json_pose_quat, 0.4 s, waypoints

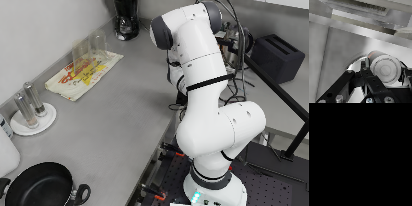R 178 -403 -19, 12 16 -98, 24 -96 -13, 41. Camera -7 456 984, 29 -64 -71, -91 -41 0
{"arm": {"position": [0.178, -0.403, -0.019], "rotation": [0.072, -0.988, -0.115, -0.069], "gripper": 0.041}}

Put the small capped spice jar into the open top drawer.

{"arm": {"position": [0.166, -0.417, -0.073], "rotation": [0.046, -0.992, -0.035, -0.109], "gripper": 0.001}}
